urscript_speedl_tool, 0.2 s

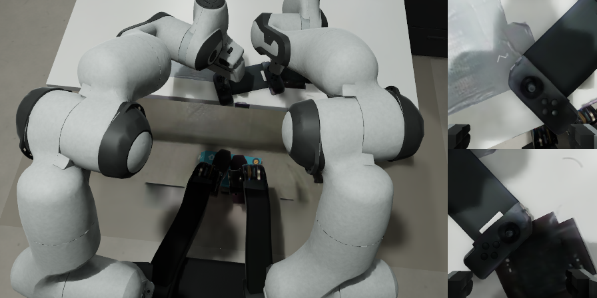R 204 893 696, 0 100 -1, 49 0 87, 78. L -25 894 640, 0 100 -1, 87 0 -50, 78. Camera 981, 1 92 40, 100 -1 0

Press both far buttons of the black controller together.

speedl(in_tool([0.024, 0.019, 0.049, 0.00, 0.00, 0.00]), a=5) # right
rq_move(0) # right
speedl(in_tool([0.018, -0.027, 0.044, 0.00, 0.00, 0.00]), a=5) # left
rq_move(0) # left
